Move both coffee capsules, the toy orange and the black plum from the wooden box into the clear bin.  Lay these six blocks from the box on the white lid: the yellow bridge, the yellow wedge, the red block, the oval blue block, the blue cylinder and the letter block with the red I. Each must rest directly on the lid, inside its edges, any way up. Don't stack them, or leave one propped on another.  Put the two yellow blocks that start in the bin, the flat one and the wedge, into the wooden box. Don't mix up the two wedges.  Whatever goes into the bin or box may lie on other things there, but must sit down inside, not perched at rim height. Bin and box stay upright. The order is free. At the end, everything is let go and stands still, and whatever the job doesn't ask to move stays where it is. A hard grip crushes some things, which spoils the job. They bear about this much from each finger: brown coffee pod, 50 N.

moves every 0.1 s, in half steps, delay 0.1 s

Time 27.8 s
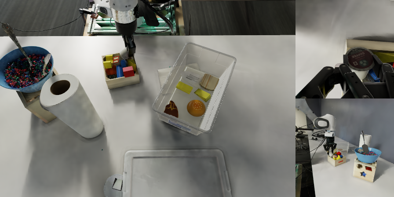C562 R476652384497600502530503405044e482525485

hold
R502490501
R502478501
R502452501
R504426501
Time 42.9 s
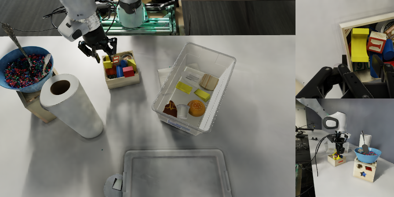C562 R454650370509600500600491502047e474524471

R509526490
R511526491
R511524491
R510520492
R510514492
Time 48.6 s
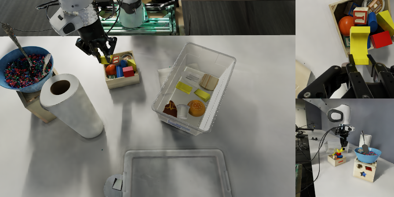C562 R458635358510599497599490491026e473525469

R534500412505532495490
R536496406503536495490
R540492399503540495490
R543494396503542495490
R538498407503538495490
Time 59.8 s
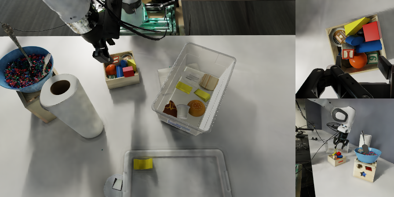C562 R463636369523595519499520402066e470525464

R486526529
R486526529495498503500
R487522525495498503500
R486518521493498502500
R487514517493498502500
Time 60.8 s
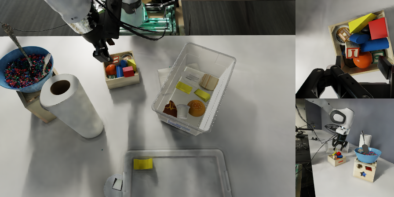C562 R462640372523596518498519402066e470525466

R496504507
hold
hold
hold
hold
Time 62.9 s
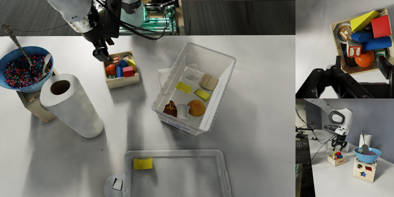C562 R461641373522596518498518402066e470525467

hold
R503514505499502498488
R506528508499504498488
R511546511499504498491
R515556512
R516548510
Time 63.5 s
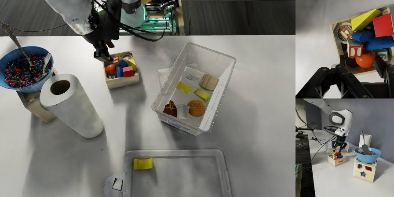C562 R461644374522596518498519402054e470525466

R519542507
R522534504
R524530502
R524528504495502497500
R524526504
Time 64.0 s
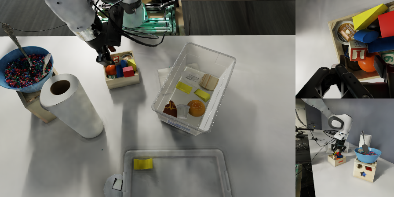C562 R462650375522596519497520402054e470525464

R522524504
R522524504
R522524502
R522520502
R520514501
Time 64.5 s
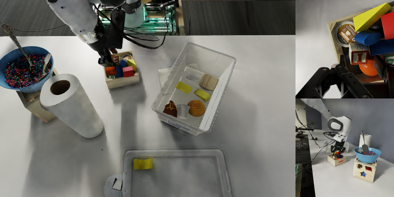C562 R462653376522596519497520402054e469526463

R518510501
R518506501
R518506501
R518506501
R516504502
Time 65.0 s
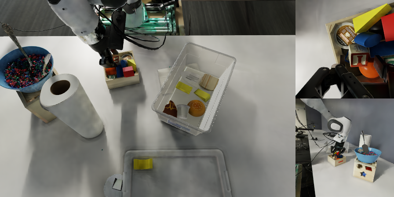C562 R463655376523596518496519402054e469526462

R510502503
R505498503
R503498505
R501498504
hold
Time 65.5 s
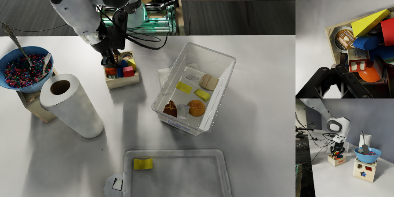C562 R465655376523596516497518402054e470526463

hold
hold
hold
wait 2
R501498498500500500460
R501498498500500500460
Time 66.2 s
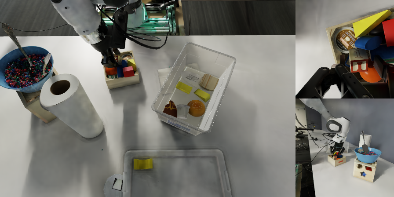C562 R465655376523596516497518402051e470525463

R500500500500498500460
R500500500502500501460
R500502500502500501469
R500502500502500501470
R500502500502500501470
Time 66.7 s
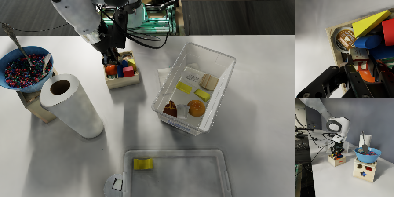C562 R465655376523596516497517402030e470525464

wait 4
R498490501
R493478502
R490452506
R485426508
R481410509
R479402509
R479426509
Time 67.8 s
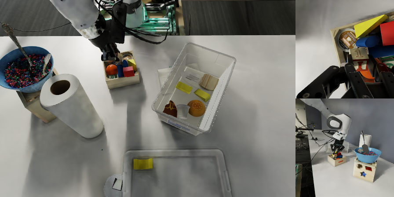C562 R465646376524596517498518402030e471525467

R481452509
R483476508
R485488508
R486492507
R486492507
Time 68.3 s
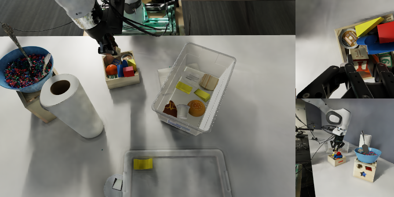C562 R464641376524596516498517402030e472524471

R486492505
R491492502
R496492501
R500494500
hold
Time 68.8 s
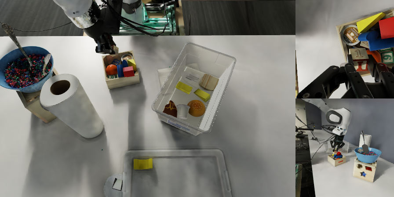C562 R462640377523596517497518402030e472524471

hold
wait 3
R509502473498498501490
R517502446496496501490
R524504417491494504490
R530508398489492503490
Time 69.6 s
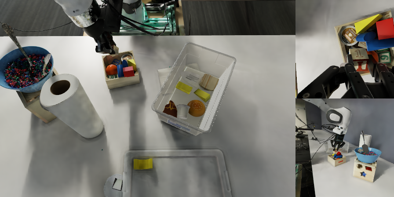C562 R463639375523596516498517401030e472524471

R531516386488492505490
R524518405491494504490
R522520402488492505490
R522520396486492507490
R524518386483490508490
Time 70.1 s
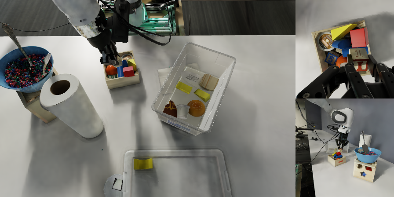C562 R468639359519598511502510401030e470526461

R524516405486492507490
R527518402486490507490
R526518397483490508490
R528516387481488509490
R526516403484490506490
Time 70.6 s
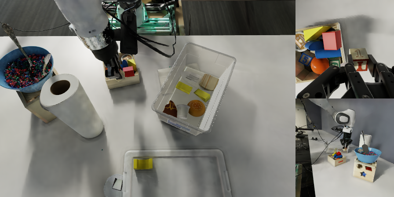C562 R471639344513599503509502400030e470528453

R529518402483490508490
R528518396481490507490
R531518386479488509490
R529518402481490507490
R529518400483488508490
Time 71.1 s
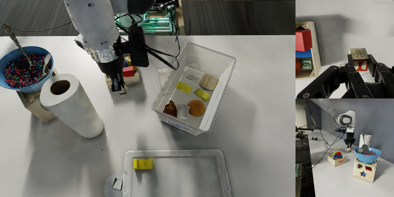C562 R475640329508600495515493401030e470532445

R530518396481488509490
R533518385478486511490
R532518403481488507490
R533520399483488508490
R533520395483488510490
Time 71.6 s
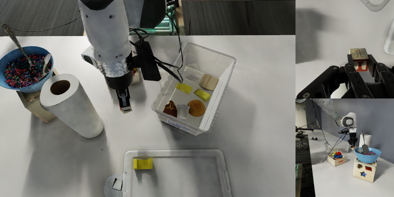C562 R479642315502599486524486404030e471536436

R533518385480486511490
R531518401483488510490
R531522399483488510490
R533522393481488509490
R536522383480486511490
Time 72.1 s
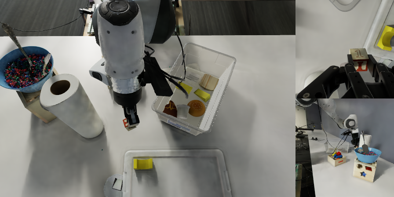C562 R483643301496597478532480407030e472542427

R531522399483488508490
R534524397483490508490
R534526391483490510490
R536526383480488511490
R534524397483490508490
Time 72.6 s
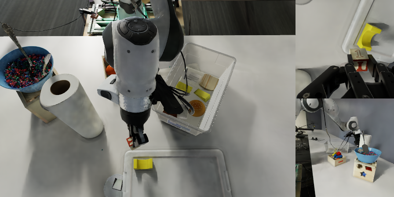C562 R486645287491595471538476411030e474550419

R536530396485490508490
R536532392485490508490
R538534384485488510490
R534532406488490507490
R531540415490492508490
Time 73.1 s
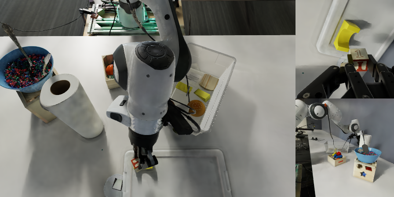C562 R490649271488592463544472415030e478563410

R527542424492492506490
R525540430492492506490
R523530444494492507490
R520532458495492505490
R517532469497492505490
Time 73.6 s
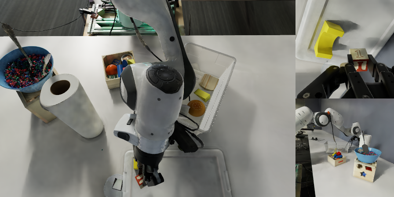C562 R493655262486591460546470416030e480574404

R515532477497492503490
R514530479497492503490
R515522481497492503490
R515522483497492503490
R515522483497492503490
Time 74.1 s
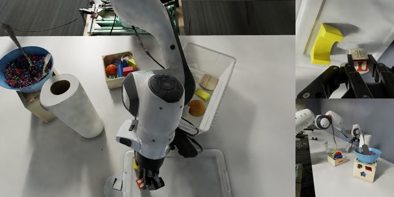C562 R493659261485591460546471416030e481578402

R514524485495494503490
R514524485495494503490
R514518485495494503490
R517512484496494501490
R517508482494494500490
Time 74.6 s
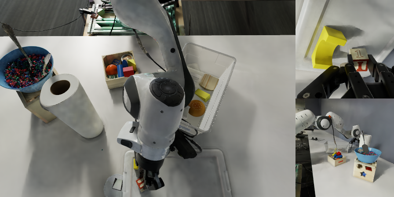C562 R492662262485591461546472416030e481580402

R517506482494494500490
R517506484494494500517
R514508485496494501517
R509506488496494501517
R505504491498496499510
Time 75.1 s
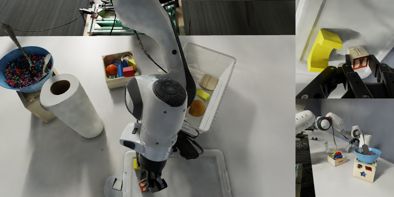C562 R495663260485590459548470418046e482581402

R499500496
hold
hold
hold
hold
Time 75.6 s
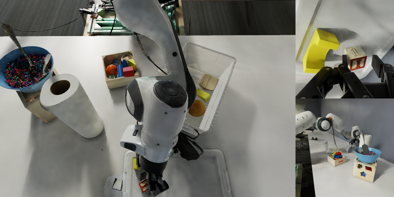C562 R494662259485589458549470418047e482582401

R501502504
R501502504
hold
hold
hold
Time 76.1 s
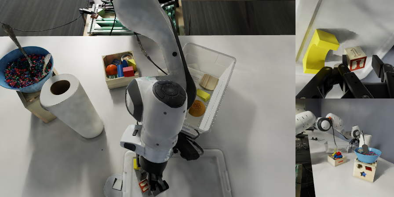C562 R494663259486590458549470418047e482582401

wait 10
R501476511
R505456520
R503436528
R499422533
R493428556501502496510
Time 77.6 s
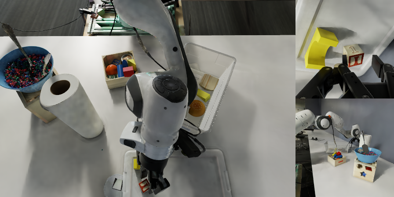C562 R495656261486590458549469419047e482576404

R485440579503504495510
R481452594504506493508
R477464608504506493500
R477470616505508491500
R480476621503510488500
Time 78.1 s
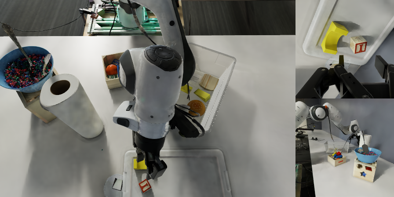C562 R493647271488590459548469418057e480561411

R484482597503508490500
R484484597503508490500
R484486599503510488500
R482486605503510488500
R483486585501510490500
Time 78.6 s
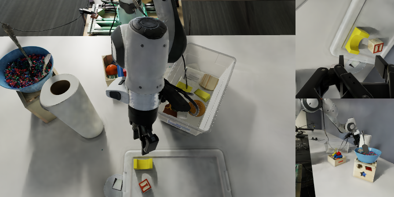C562 R490645288493592462543468415057e476546423

R483484587501508490500
R483486593501510488500
R481486601502510486500
R482488580501506490500
R481486584503506490500
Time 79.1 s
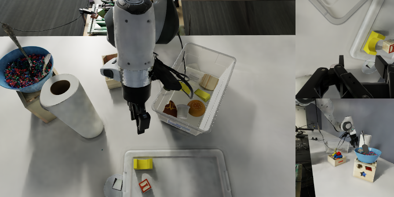C562 R487643303498593464536467413057e474538434

R480486588503506490500
R480488596503508488500
R484488576500506492500
R482488580500506492500
R481488584501506490500
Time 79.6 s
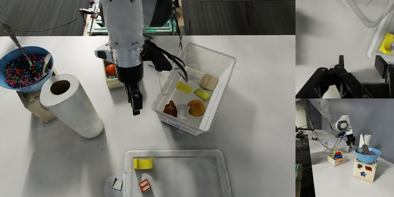C562 R484642318502594466531467411057e473531445

R479488594501508488500
R482488574500506492500
R481486578500506494500
R482488582500506492500
R479488592501506490500
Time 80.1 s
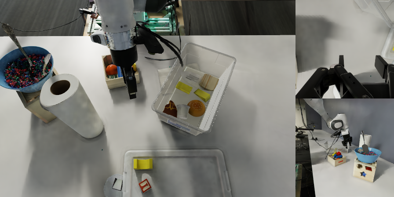C562 R481641332507595468526468409057e473527457

R481488571500506494500
R480488575500506494500
R479488579500506494500
R476490589502506492500
R479490571502506494500
